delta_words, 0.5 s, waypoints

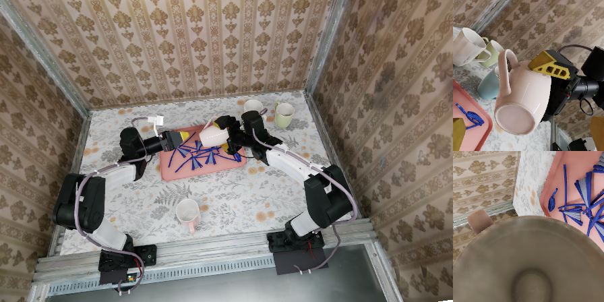R -40 756 558, -75 44 50, 25 88 -39, 80. L -165 726 535, 92 0 40, 25 -76 -59, 93. Camera 961, -2 84 54, 100 2 0

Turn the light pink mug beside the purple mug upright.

R right 71 up 29 near 6 tipaway 9 ccw 2 tipright 17 close 41 L right 2 down 36 away 31 tipnear 11 ccw 4 tipleft 13 close 69
